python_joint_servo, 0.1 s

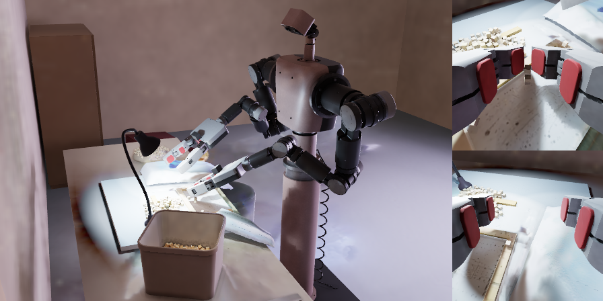R joints -108 109 -160 124 -61 -80 -154, 515 -160 102, 83 20 -53, 21 -98 -3, 106. L joints -77 -108 150 -112 29 61 -5, 483 -9 46, 63 -56 -53, -68 -73 -3, 14. Camera 945 1681 851, -32 -88 -34, -94 34 0
right.servo_j([-1.881, 1.904, -2.799, 2.169, -1.061, -1.398, -2.685])
right.gripper.move(0.106)
left.servo_j([-1.339, -1.892, 2.623, -1.956, 0.508, 1.073, -0.093])
left.gripper.move(0.014)

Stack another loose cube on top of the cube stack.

left.servo_j([-1.336, -1.875, 2.617, -1.953, 0.502, 1.065, -0.097])
left.gripper.move(0.013)
